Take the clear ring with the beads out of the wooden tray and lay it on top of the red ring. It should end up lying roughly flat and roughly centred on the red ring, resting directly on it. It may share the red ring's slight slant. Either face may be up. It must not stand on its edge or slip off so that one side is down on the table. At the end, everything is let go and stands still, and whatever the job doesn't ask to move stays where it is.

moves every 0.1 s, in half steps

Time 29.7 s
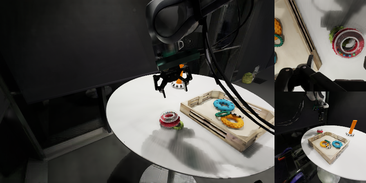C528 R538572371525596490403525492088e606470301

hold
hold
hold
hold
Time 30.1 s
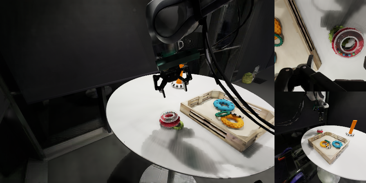C528 R538572371525596491403524492088e606470301

hold
hold
hold
hold
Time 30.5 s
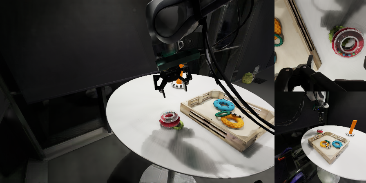C528 R538572371525596491403524492088e606470301

hold
hold
hold
hold
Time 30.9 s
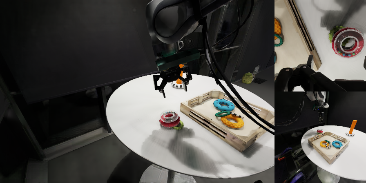C528 R538572371525596491403524492088e606470301

done
